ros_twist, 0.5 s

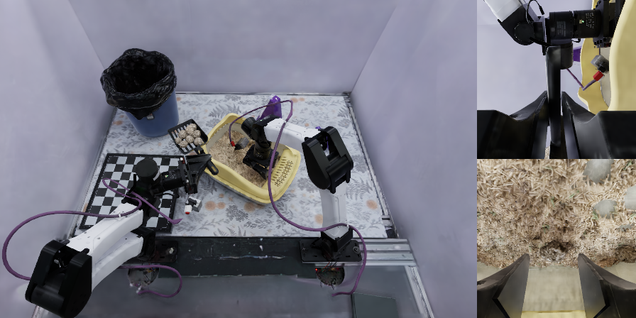R 300 -112 36, 1 1 -100, 84 -54 0, 54. L 229 100 222, 31 -95 -3, 2 4 -100, 12. Camera -193 19 887, 54 -2 -84, -1 -100 2

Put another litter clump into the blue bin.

right_twist: {linear: {x: 0.000, y: 0.000, z: 0.003}, angular: {x: 0.01, y: 0.00, z: 0.00}}
right_gripper: {position: 0.014}
left_twist: {linear: {x: 0.000, y: 0.000, z: 0.000}, angular: {x: 0.00, y: 0.00, z: 0.00}}
left_gripper: {position: 0.000}
